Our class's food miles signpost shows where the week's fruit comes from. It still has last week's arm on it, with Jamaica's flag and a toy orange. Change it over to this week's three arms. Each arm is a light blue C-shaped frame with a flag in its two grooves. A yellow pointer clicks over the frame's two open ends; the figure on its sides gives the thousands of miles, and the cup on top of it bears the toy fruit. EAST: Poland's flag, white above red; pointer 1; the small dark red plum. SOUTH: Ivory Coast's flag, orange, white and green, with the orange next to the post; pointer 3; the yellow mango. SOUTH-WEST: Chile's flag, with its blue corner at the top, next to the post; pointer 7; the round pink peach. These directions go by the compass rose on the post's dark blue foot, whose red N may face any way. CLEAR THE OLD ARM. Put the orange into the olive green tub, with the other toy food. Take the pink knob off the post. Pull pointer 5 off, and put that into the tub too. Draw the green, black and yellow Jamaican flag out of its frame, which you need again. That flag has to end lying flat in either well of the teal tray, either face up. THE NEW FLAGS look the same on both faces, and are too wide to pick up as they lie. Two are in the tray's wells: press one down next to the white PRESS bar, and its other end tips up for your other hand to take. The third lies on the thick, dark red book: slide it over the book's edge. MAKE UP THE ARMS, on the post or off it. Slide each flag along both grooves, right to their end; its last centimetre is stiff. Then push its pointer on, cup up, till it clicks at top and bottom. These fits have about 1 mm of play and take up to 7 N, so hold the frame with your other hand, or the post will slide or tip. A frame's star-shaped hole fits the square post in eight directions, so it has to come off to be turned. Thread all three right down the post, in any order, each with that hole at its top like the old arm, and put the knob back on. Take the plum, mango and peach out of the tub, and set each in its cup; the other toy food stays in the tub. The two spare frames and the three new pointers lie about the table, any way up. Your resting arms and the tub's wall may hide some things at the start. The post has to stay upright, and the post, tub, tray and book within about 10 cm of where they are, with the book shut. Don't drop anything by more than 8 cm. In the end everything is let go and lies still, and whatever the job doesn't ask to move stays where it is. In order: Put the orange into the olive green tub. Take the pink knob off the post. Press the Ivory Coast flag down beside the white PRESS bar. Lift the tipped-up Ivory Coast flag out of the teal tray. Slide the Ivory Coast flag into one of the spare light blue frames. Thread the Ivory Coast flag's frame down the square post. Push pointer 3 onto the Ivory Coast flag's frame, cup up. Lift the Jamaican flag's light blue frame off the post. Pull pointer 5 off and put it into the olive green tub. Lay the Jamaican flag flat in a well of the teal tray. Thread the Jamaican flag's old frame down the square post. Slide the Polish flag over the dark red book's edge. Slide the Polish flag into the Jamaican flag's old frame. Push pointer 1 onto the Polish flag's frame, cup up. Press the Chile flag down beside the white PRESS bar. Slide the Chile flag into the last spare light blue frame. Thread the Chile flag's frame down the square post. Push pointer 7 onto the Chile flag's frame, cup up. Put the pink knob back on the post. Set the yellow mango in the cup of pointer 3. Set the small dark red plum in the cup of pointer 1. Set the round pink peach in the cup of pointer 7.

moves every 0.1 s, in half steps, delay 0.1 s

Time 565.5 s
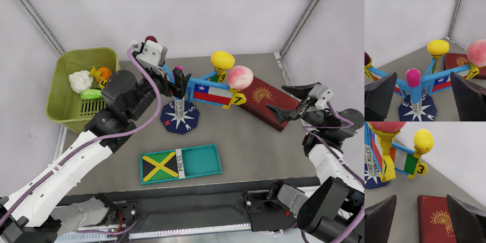C563 R581637343427493568567472569083 L496607345551496586586499448088

L454466503498484494500
L456468501498486494500
L460468499500486494500
L464468497500488494500
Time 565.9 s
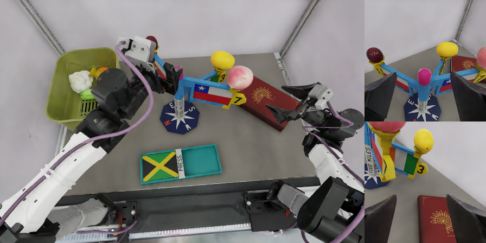C563 R581637343427493568567472569083 L490604347545496589589498455088

L474472498500492494500
L476474498498492494500
L476474498500492494500
L476472496500492494500
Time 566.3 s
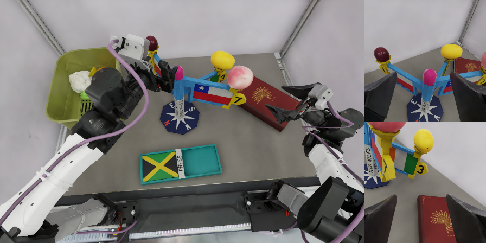C563 R581637343427493568567472569083 L487603347542495591591497458088

L474470494500492494500
L478472494500494494500
L482474495500496494500
L488478495500496494500
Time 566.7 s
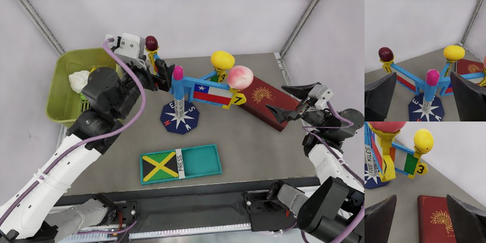C563 R581637343427493568567472569083 L485602347539494592592496460088

L490480495
L492480495
L492480495
L492482495
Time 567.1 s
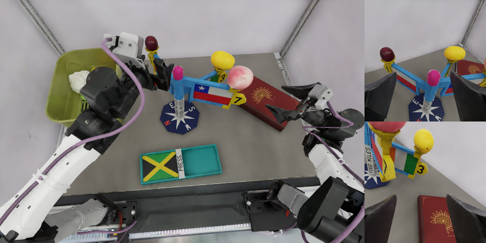C563 R581637343427493568567472569083 L484601347539494592592495461088

L494486496
L496494498
hold
L500506502
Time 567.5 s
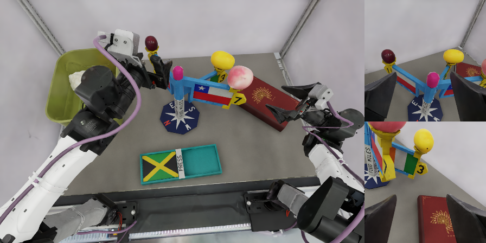C563 R581637343427493568567472569083 L484598346538493592592494462088

L502506502
L502504502
L502504502
L502504502
L502504502
L502504502
L502504502
L502504502
L502504502
L502504502
L502504502
L502504502
L502504502
L502504502
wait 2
